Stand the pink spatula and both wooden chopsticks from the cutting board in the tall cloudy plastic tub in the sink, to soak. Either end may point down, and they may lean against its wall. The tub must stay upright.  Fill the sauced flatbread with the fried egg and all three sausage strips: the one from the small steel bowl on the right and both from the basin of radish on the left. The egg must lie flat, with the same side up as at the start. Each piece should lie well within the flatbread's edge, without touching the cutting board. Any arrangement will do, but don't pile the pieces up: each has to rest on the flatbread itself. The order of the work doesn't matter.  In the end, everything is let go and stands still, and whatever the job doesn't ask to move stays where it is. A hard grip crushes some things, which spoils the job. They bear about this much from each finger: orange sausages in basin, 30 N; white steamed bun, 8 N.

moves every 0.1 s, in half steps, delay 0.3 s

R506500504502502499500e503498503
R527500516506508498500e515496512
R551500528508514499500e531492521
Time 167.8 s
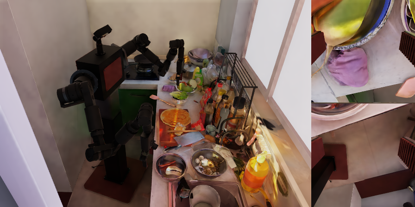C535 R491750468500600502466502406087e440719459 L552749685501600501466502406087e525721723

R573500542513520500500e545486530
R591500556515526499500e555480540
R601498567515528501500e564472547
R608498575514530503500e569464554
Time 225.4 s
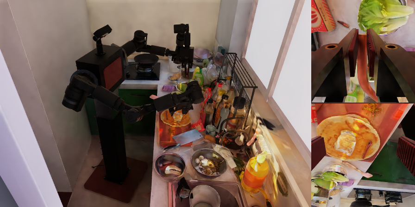C535 R537726544488587548403499476085e477681488 L563712654507600497404508529010e550681708

L498518448498500507500e500504466
L493536398496500512500e496510436
L488554357494498513500e492514409
L483570330496498512500e483516389
L475582315498500511500e471514372
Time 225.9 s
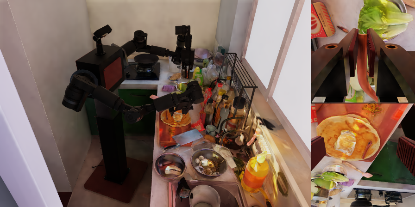C535 R537726544488587548403499476085e477681488 L562716644502600496404503527010e549682700

L468592312500500506500e460510366
L467596322504498499500e448506370
L468592343505502492500e440502377
L470584366504504488500e438502393
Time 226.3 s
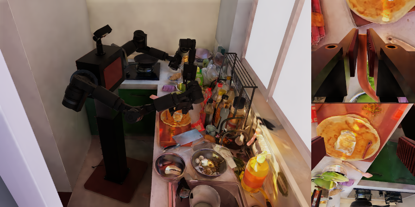C535 R537726544488587548403499476085e477681488 L559731611496600494403497526010e545684680

L477570396503502486500e441500415
L483550425504504488500e451498435
L491528458504504492500e469498460
L494510483e488500485
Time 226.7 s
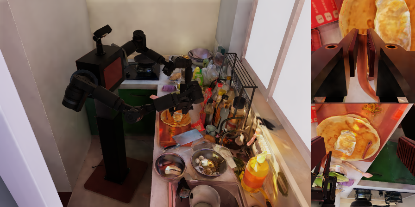C535 R537726544488587548403499476085e477681488 L554749581502600496404503526010e535685657

L496502495
hold
hold
hold
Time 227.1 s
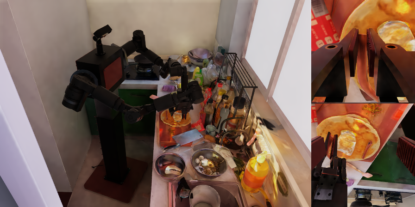C535 R537726544488587548403499476085e477681488 L552754573506600498404507529010e528685649

L503508501
L505518502
L505520502498498501500
L503522503
L501520502
L500520500
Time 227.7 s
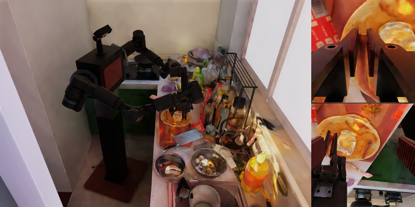C535 R537726544488587548403499476085e477681488 L552756572507600497404507529010e528685649

L500516500
L500512500
L501510502
L499506503
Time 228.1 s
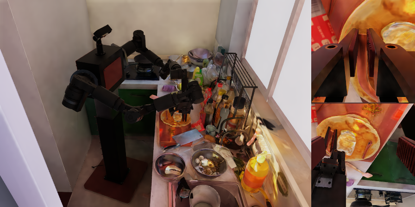C535 R537726544488587548403499476085e477681488 L553760573506600497404507528010e528687651

L498502501500500500511
L500498500500500500511
L501478504500498500509e512482504
L500458506e517474506
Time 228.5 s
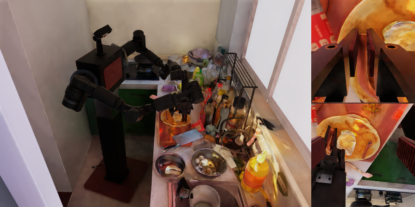C535 R537726544488587548403499476085e477681488 L553762573506600497404507528011e528688651

L506444523497490499540
L511438541496480499540
L512442557494474500540
L513444565492470501536
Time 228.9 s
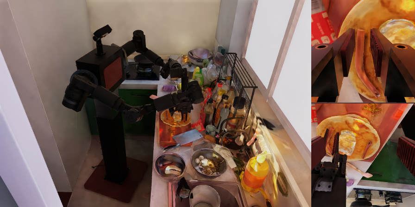C535 R537726544488587548403500476085e477681488 L553754575507600496403507524031e531686654

L514448567492472501524
L513450565494474500513
L511464547496482501500
L507476531496488501500
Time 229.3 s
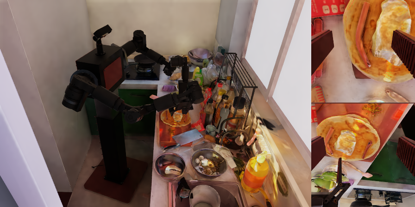C535 R537726544488587548403500476085e477681488 L555744586507600493400507505077e537686662

L504488516498492501500
L501498504
hold
hold
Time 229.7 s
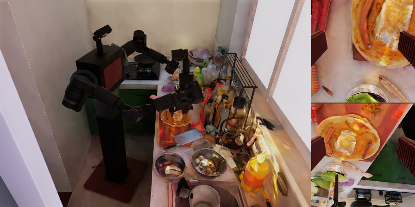C535 R537726544488587548403500476085e477681488 L557737595507599491401506491085e541687670

hold
L504502511499498503500e502506512
L515510546496492508500e510522545
L527520592492482514500e515542588
L541524636489472517500e516554631
L551520675489464517500e506554662
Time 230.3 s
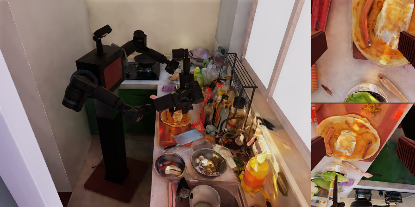C535 R537726544488587548403500476085e477681488 L557737597506599490401505490085e541689674

L554508706491460512500e492544682
L550492724492460503500e476528690
L541476728496462495500e463510686
L528464717501464491500e455490668
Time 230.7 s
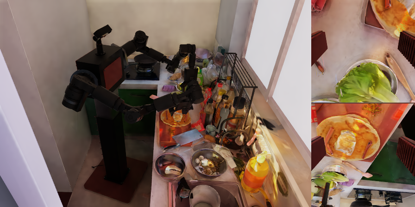C535 R537726544488587548403500476085e477681488 L566741626498599483405492469085e543698700

L516456684504472488500e456476637
L508458638506480487500e462472601
L502472582505488492500e477480559
L499490532e489492523
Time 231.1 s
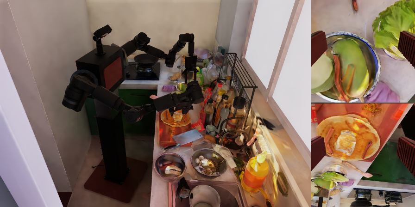C535 R537726544488587548403500476085e477681488 L573734675507598481417495444085e536700736

L501498508
hold
hold
hold
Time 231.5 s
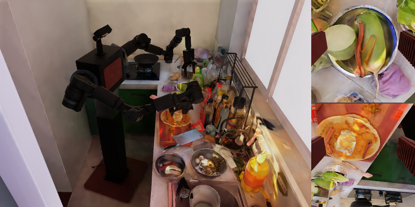C535 R537726544488587548403500476085e477681488 L574730686512598484420500439085e532697746

L500506500500500500495
L502512499500500500495
L502514499500500500492
L502514499500498500492
L501516497500498500492
L501516497500500500492
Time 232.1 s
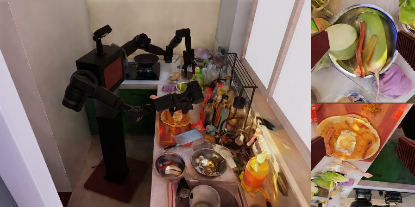C535 R537726544488587548403500476085e477681488 L574732686512598485421500439080e531697747

L502514499500500500492
L502514499500500500492
L502516499500500500492
L502516499500498500492
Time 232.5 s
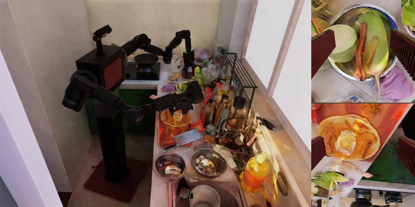C535 R537726544488587548403500476085e477681488 L575735686512598485421500438066e530699747

L502516499500498500492
L501514497500500500492
L501514497500500500492
L502516499500500500492
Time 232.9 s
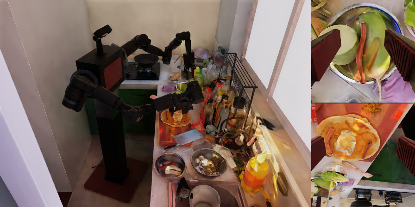C535 R537726544488587548403500476085e477681488 L575738686513598485422500438054e529700748

L502516499500500500492
L501516497500500500492
L501520497500500500492
L503522497500500500492
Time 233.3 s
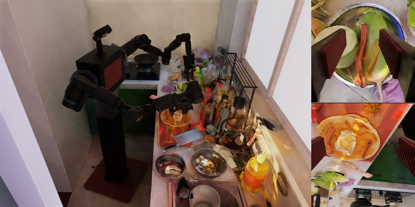C535 R537726544488587548403500476085e477681488 L576741685513598485422500437041e528702748

L503524497500500500492
L501526497500500500493
L501526497
L501526497
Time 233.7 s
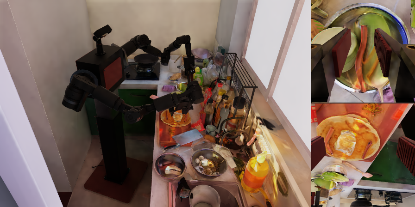C535 R537726544488587548403500476085e477681488 L576745685513598484422501437029e526704748

L503522497
L501518497
L501514497
L499510498
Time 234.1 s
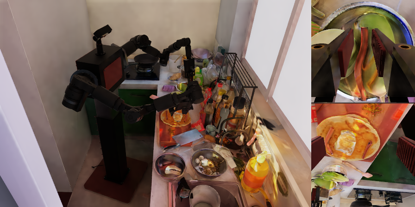C535 R537726544488587548403500476085e477681488 L577750684513598484422501437023e524706749

L500504500501500502495
L500502500500500500495
L500500500500500500492
L500500500500500500492
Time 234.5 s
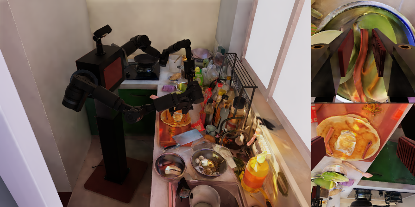C535 R537726544488587548403500476085e477681488 L577752683513598484422500437022e523707749

L500500500500500500493
L500500500500500500495
hold
hold
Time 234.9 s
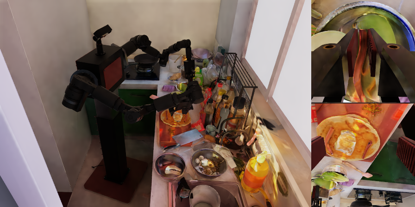C535 R537726544488587548403500476085e477681488 L577752683513598484422500437010e523707749

hold
hold
hold
L500476500
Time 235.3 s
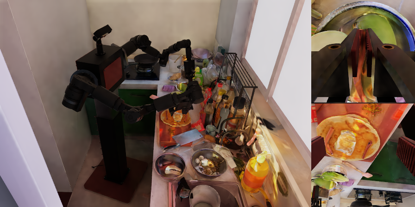C535 R537726544488587548403500476085e477681488 L577752683513598484422500437007e524706748

L500450500
L495428487500506500500
L491416476502512499500
L484420455504520501500
L477426436507530502500
L473430425507534502500
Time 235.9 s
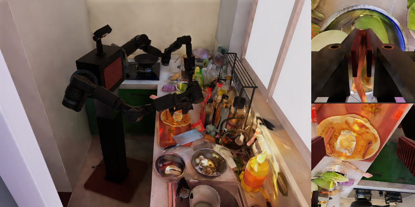C535 R537726544488587548403500476085e477681488 L575742682511598485420500440007e529702745

L470432424507536502500
L468432424509536501500
L469430420506536500500
L470434424506536500500
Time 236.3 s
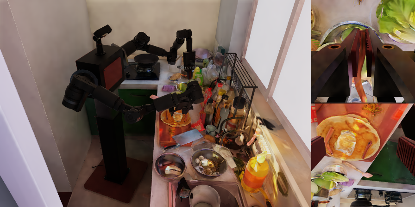C535 R537726544488587548403500476085e477681488 L570727670507599488409501458007e541693731

L470438428507532502500
L478454446505524502500e517444447
L484470463503516501500e511454477
L495484487502506499500
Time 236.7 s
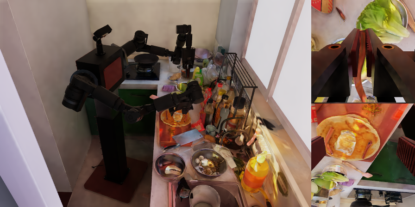C535 R537726544488587548403500476085e477681488 L563714655503600493402502482007e549684712

L499494496
hold
hold
L494510479501502502500e500502487
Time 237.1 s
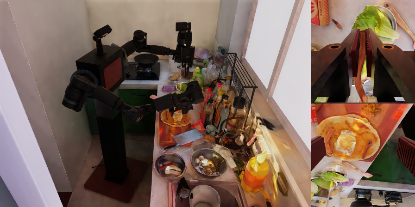C535 R537726544488587548403500476085e477681488 L560709648502600495400501493007e551676704

L481534424500504506500e497506452
L458568360500508513500e491514410
L431598312503512514500e479518372
L410618288505512509500e462516350
L395628289505512502500e445514343
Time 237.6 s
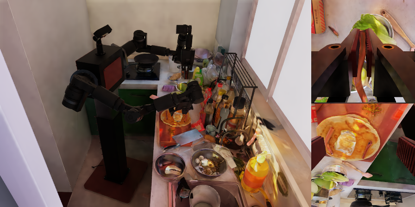C535 R537726544488587548403500476085e477681488 L557714638498600495400498494007e550677697

L392630308505514496500e431512351
L404614341503514490500e426508374
L423590383502512489500e432506401
L453552430501508491500e455504442
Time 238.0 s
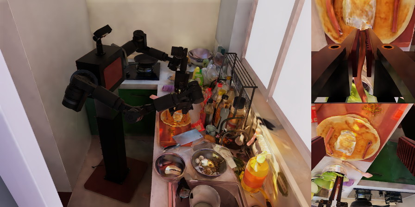C535 R537726544488587548403500476085e477681488 L537742590494600499400494504007e541680667

L480520473e480500475
L496504495
hold
hold
